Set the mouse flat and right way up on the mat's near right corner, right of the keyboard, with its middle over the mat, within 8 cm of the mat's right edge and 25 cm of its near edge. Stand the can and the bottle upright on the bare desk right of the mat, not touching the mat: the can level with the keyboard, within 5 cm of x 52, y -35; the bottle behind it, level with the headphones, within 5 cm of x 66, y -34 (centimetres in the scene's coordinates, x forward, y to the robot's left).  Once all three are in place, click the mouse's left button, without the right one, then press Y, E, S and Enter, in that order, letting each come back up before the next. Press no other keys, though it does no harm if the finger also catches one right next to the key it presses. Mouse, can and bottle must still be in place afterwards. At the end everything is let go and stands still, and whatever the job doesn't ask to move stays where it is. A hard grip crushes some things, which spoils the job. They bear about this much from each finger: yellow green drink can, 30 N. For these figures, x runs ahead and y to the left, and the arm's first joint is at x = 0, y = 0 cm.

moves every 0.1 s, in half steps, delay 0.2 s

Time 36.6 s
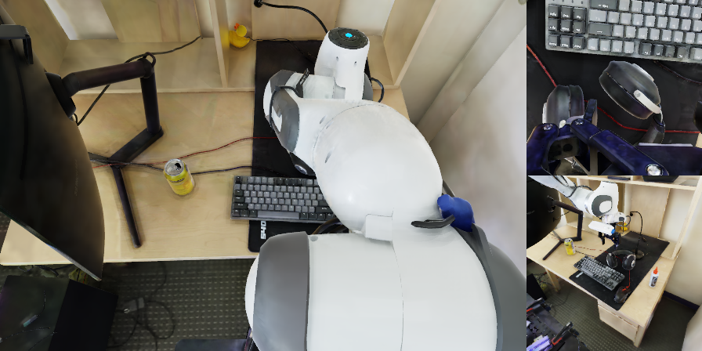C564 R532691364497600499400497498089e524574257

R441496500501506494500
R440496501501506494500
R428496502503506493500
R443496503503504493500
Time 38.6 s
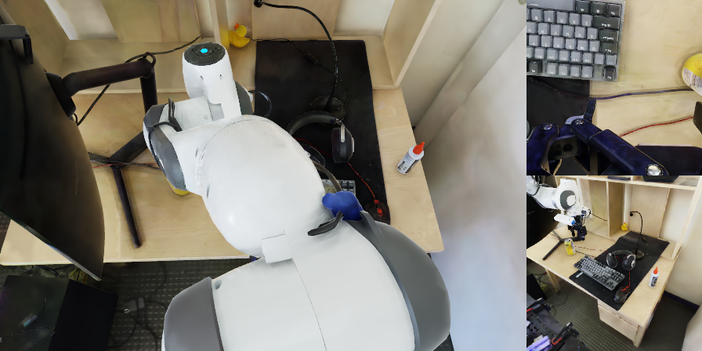C564 R472692356498600500400498498089e508574254

R431510527500504493500
R428508526500506493500
R422508525498506494500
R434508524498506494500
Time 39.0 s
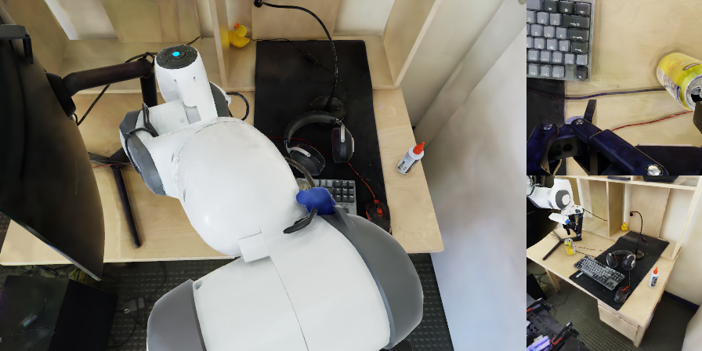C564 R461692356497600500400497498089e504575255

R441508524497506492500
R451506525497506492500
R457506526497506492500
R464506525498506494500
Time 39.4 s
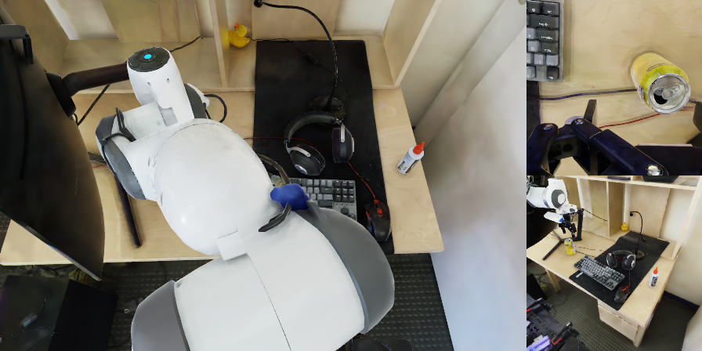C564 R449692355497600501400497498089e500578256

R471506525500506493500
R478506525500506493500
R483506524499506491500
R483506524497506492500
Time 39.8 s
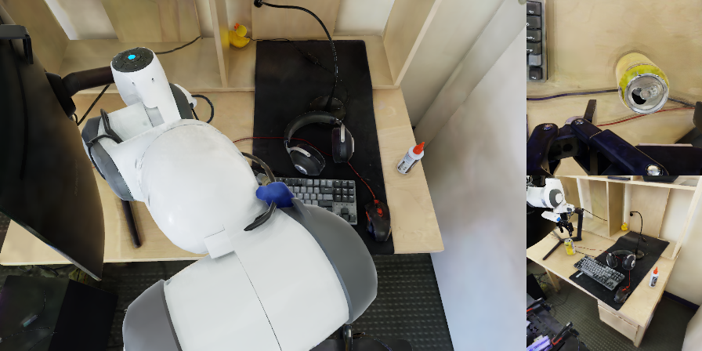C564 R443693355497600501400497498089e498580257

R483506524497506492500
R483506524498506494500
R487506524500506493500
R495506523500506493500
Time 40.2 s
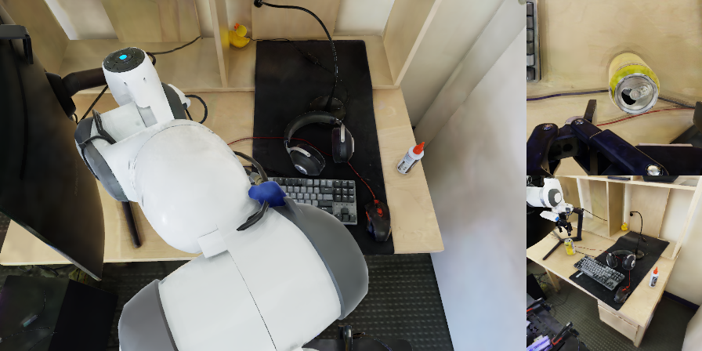C564 R440693355497600500400497498089e497581258

R499504523500506493500
R502504523498506494500
R504504524498506494500
R504504524498506494500
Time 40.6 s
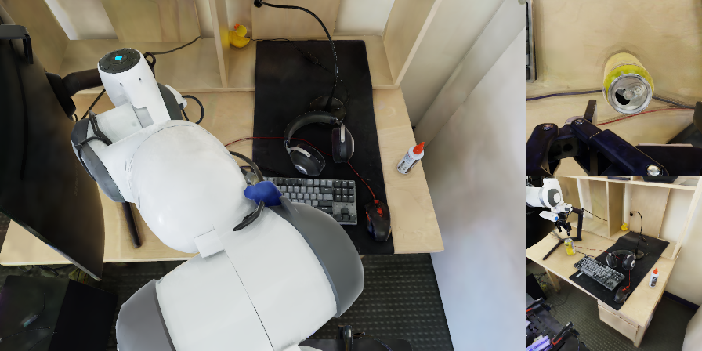C564 R438693355497600501400497498089e496581258

R502502523499504496500
R497498524
R497492520
R496490512
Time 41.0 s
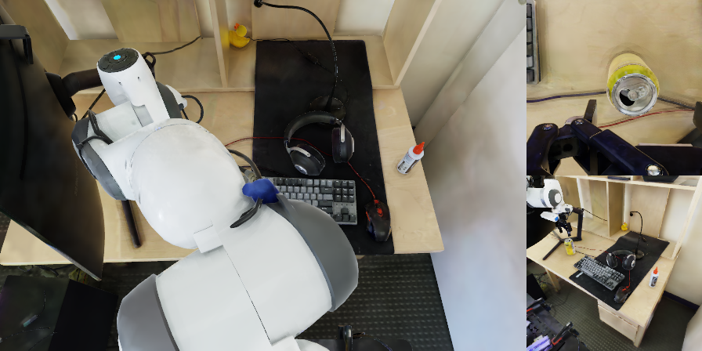C564 R439695356500600499400500500089e495583260

R499490506
R499494498
R499498496
R501500494
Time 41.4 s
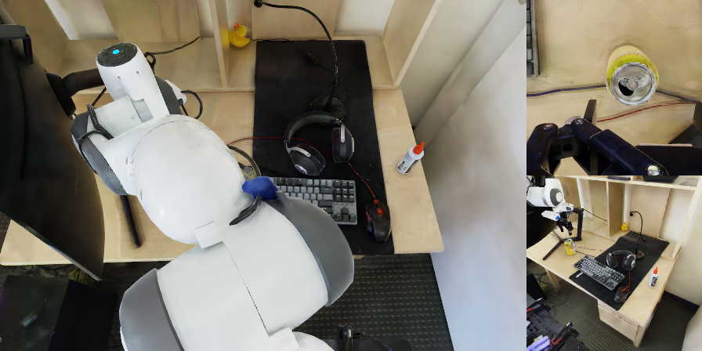C564 R439694358500600500400500501089e495584261

R501500494
R504500495
R504500495
R504500495
R504500495
R504500495
R502500496
R502498496
hold
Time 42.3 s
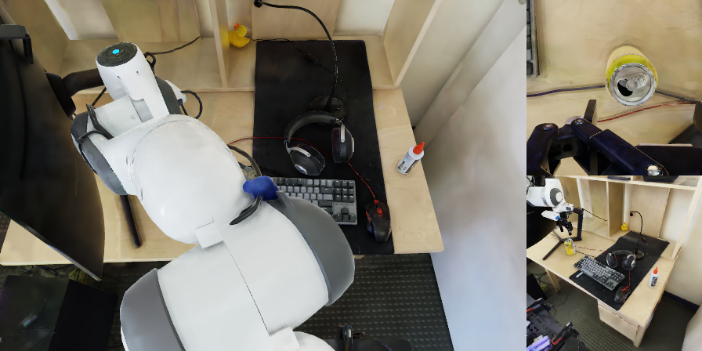C564 R439694358500600499400500500089e495584261

R502496499
R502496499
R500496500
hold
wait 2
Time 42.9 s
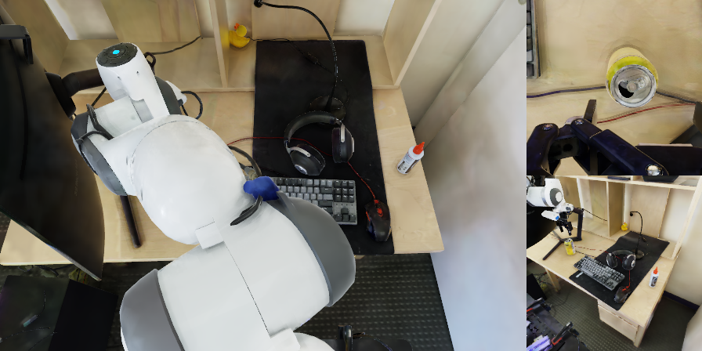C564 R439694358500600499400500500089e495584261

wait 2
R503530500
R506560498
R508580497
R507580500
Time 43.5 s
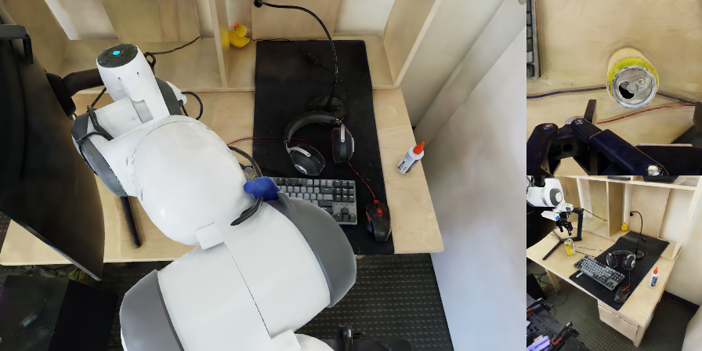C564 R439695357500600499400500500089e495584261

R502574506
R498564511
R496554512
R496546515
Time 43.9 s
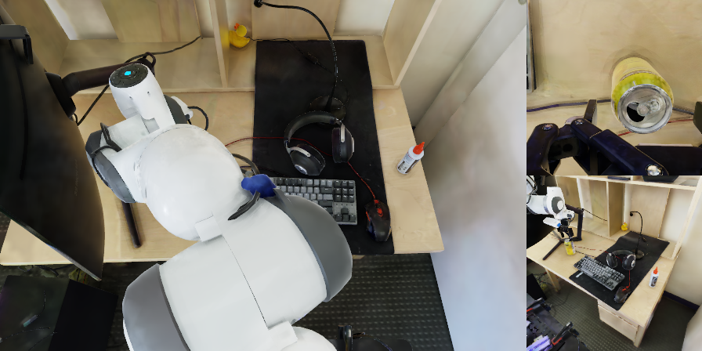C564 R441705355500600499400500500089e495586262

R496540515
R496534515
R496532515
R498530514
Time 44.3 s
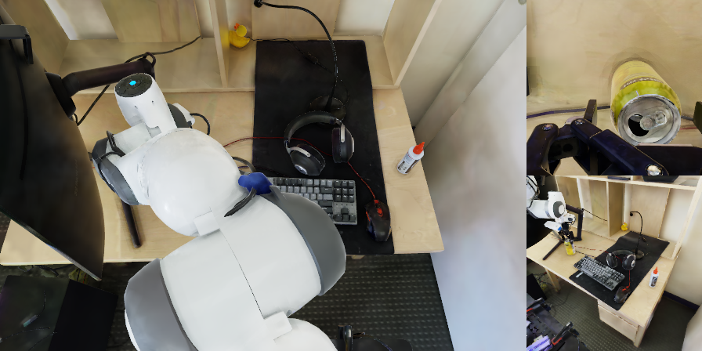C564 R441710355500600499400500500089e494588264

R498530514
R498530514
R498526514
R498520514
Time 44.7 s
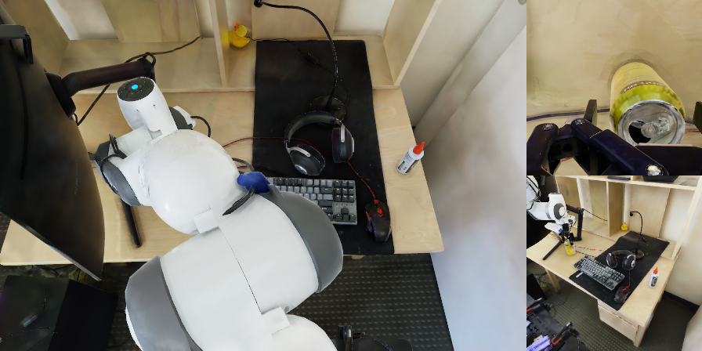C564 R441713355500600499400500500089e494589265

R498516514
R499514516
R498512514
R498510514
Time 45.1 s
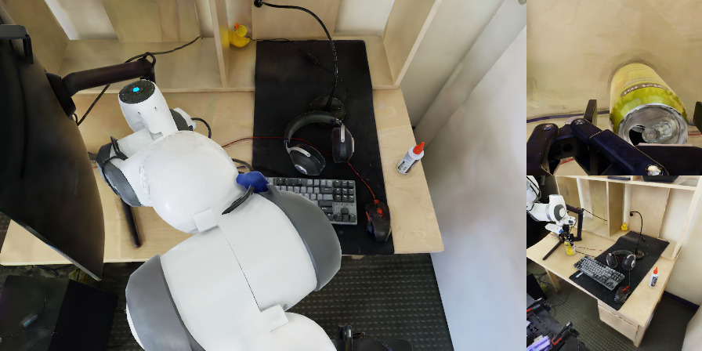C564 R440714355500600499400500500089e494590266

R496504512502500499477
R497502510502500499477
R496498505502500499479
R498498501499500498489
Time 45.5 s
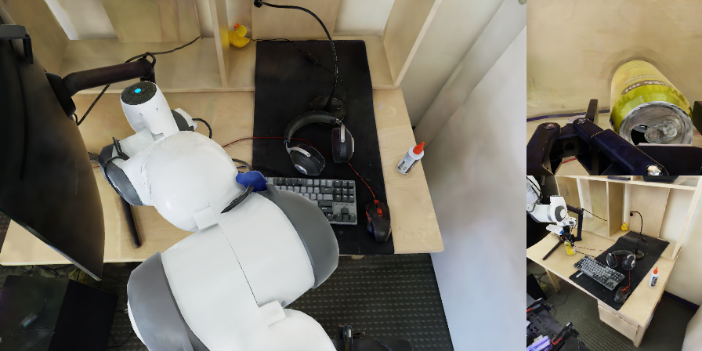C564 R441716357500600500400500500082e493591266

hold
R499500496
R501500494
R501500494
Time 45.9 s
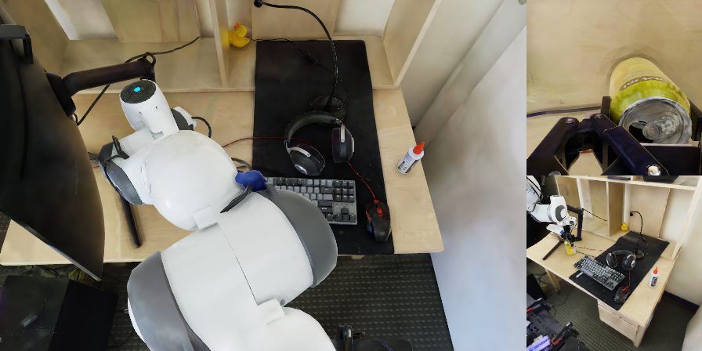C564 R440716358499600500400499500066e493592267

R503500493
R502500496
R502500496
hold
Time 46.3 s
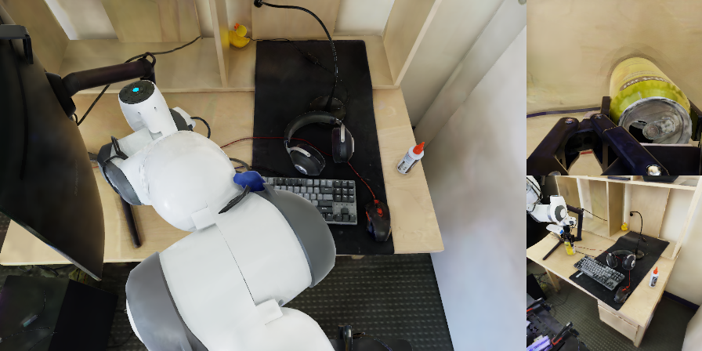C564 R440716357500600500400500500066e493592267

hold
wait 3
R504470499
R510442498
R547418494
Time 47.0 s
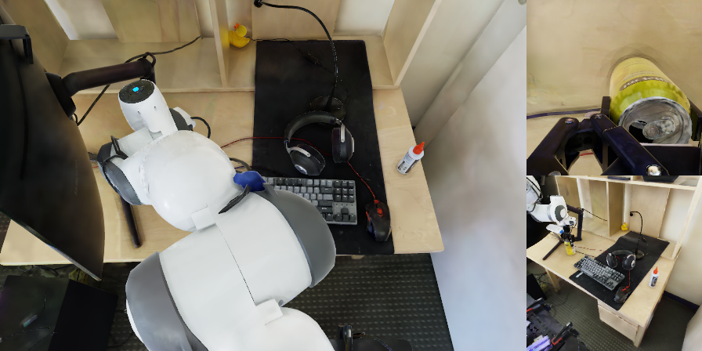C564 R440716357500600499400500500066e493591266

R584402487
R578422482
R559448476
R531474471
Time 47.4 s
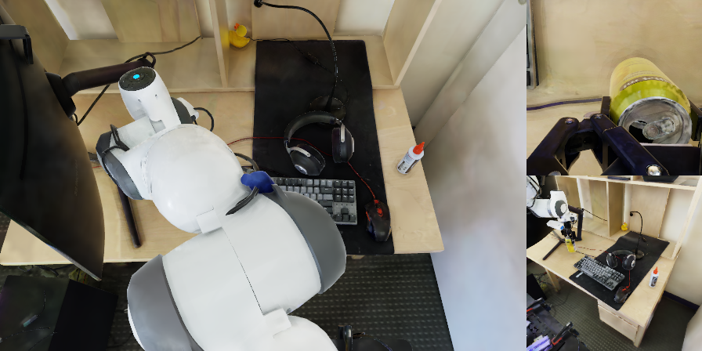C564 R445707359502600500400502502066e495588265

R511490470500496503500
R503494473501494504500
R502492479501494504500
R500490486501496504500
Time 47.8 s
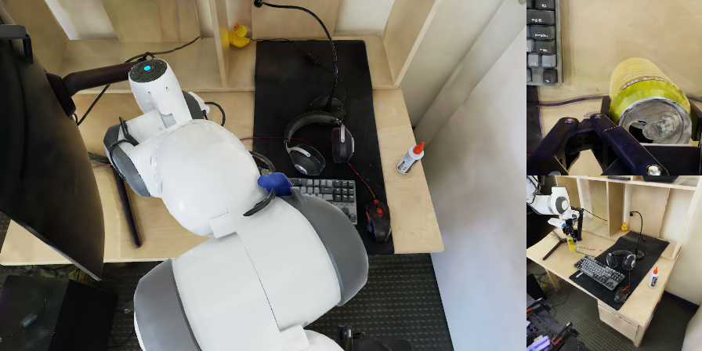C564 R451703358502600499400502502066e498584262

R497490492
R498494497
hold
R500504503
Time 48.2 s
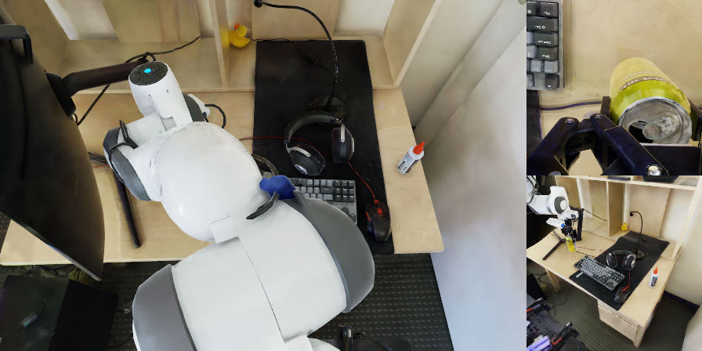C564 R451702355501600499400501500066e499582260

R501504504
R499504506
R498502504
R498502504
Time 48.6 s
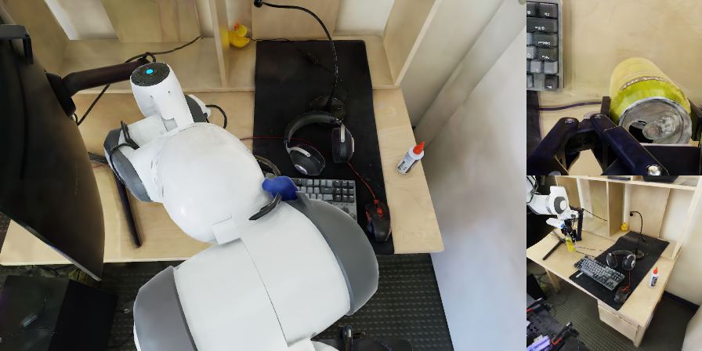C564 R451702355500600500400500500066e499581260

R498502504
R498502504
R498502504
R498502504
R498502504
R498502504
R498502504
R498502504
R498502504
R498502504
R498502504
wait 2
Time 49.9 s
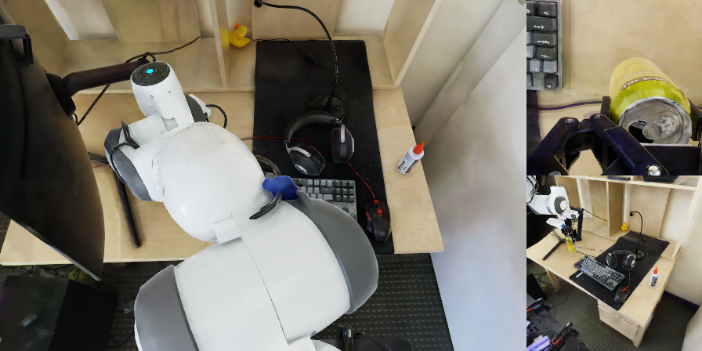C564 R451702355500600500400500500066e499582260

hold
hold
hold
R530492494
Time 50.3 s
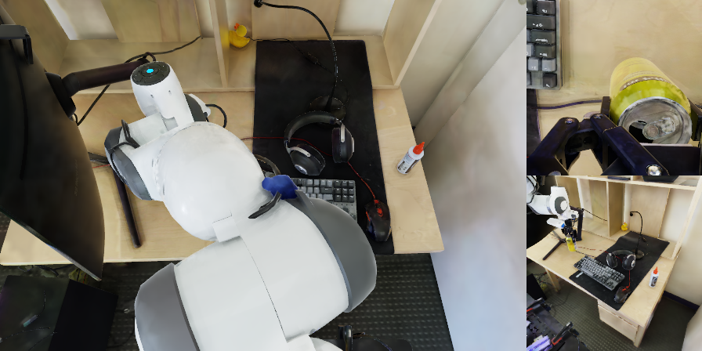C564 R451702356500600500400500500066e500582261

R559486490
R587480485
R577480480
R584476473
R585476467
R595476465
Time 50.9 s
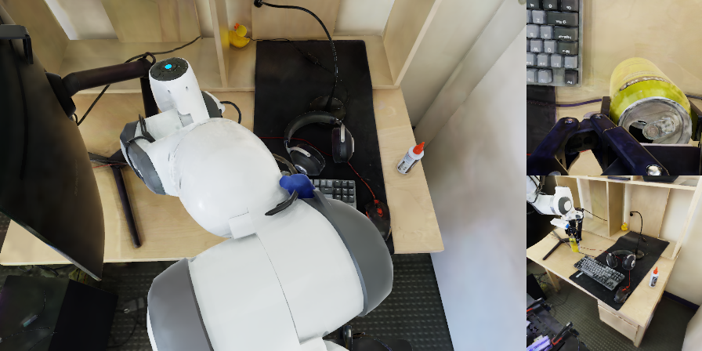C564 R460702357500600499400500501066e503581260

R577480467
R580482468
R585484467
R596486466
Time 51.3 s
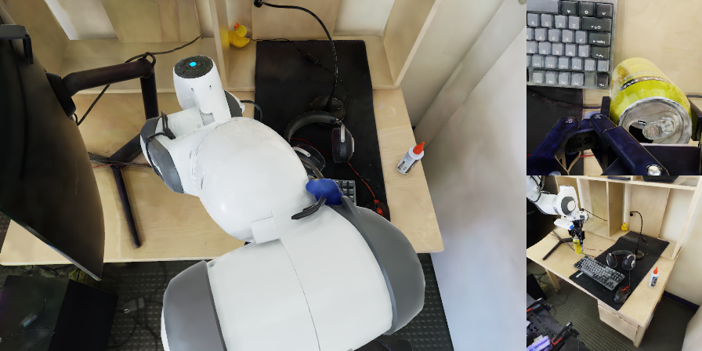C564 R471700356500600498400500501066e507577258

R577486470
R581486470
R583488468
R592488467
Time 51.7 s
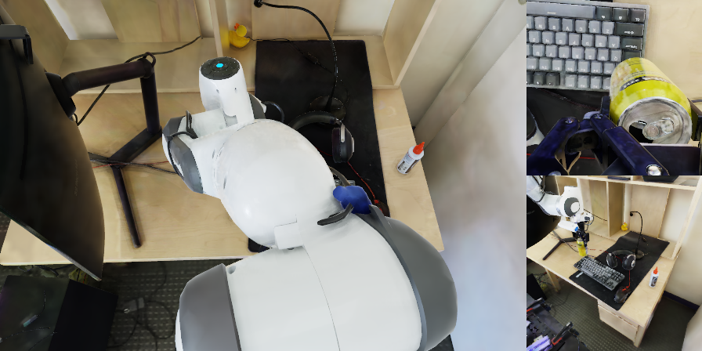C564 R483699354501600498400501501066e511574255

R574488470
R577488470
R580488471
R590490468
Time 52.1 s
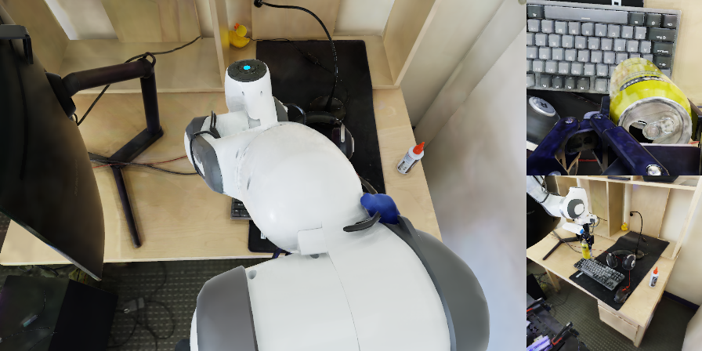C564 R495699353501600498400501501066e514572253

R572490471
R575490471
R580490471
R589490469
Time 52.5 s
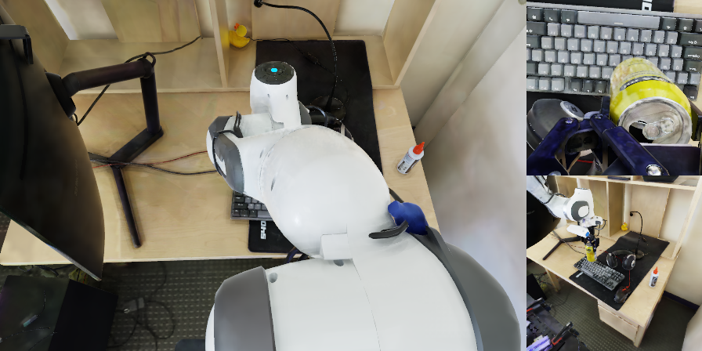C564 R506699351500600498400500501066e518571251

R571488472
R574488473
R575488471
R587490471
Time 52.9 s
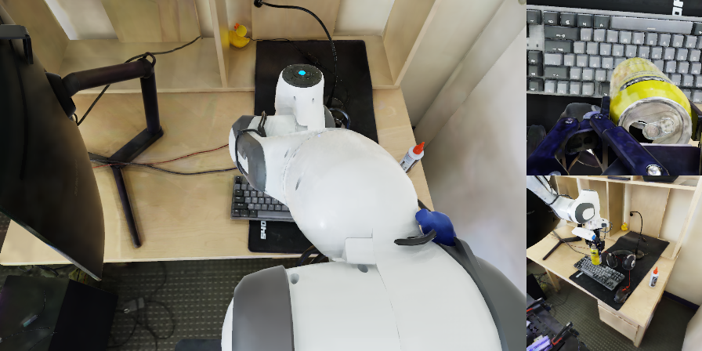C564 R518699350500600498400500501066e521570250

R569490473
R572490474
R574490473
R585490472
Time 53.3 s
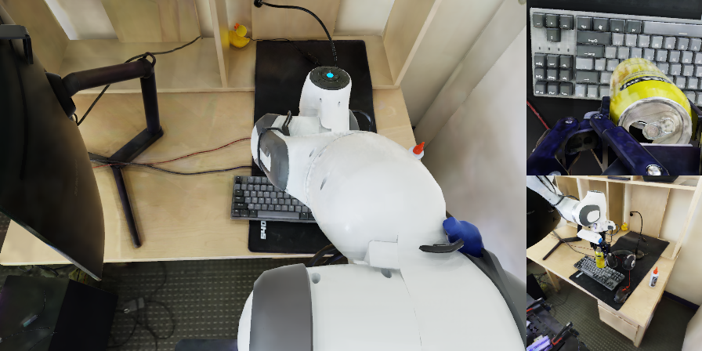C564 R530699348500600498400500501066e524569249

R568490474
R572490474
R575490474
R584490473
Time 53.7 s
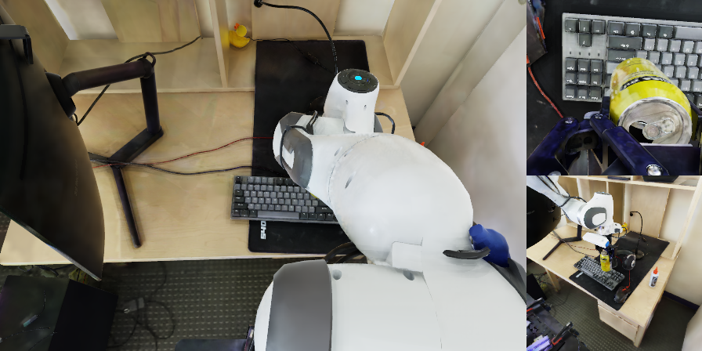C564 R541699347500600498400500501066e526569249

R566490476
R569490476
R573490478
R583490478
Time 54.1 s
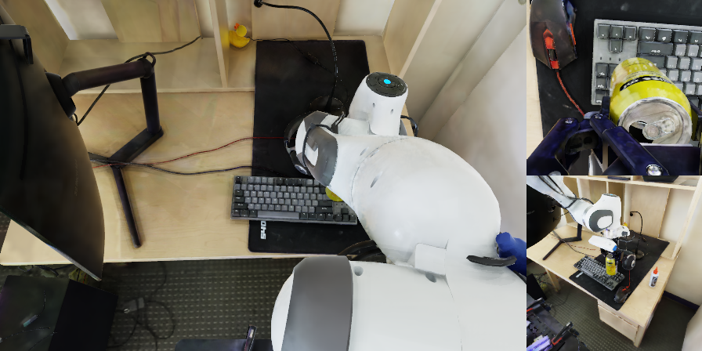C564 R553699345500600498400500501066e529569248

R566490483
R571490487
R575492489
R587492488
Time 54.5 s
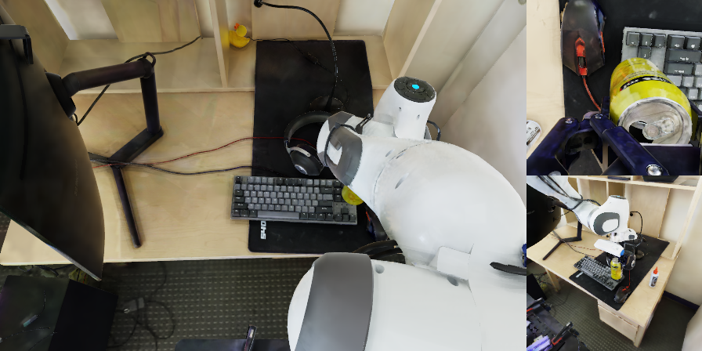C564 R564699342500600498400500501066e532569248

R569496490
R573500493
R577502492
R589502491
